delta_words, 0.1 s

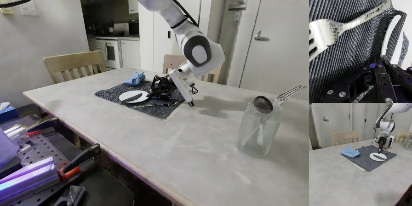R -24 278 645, -82 57 10, -56 -82 8, 6. Camera 299, 0 44 90, 100 1 0

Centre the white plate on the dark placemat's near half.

R right 1 up 3 near 1 tipaway 0 close 6
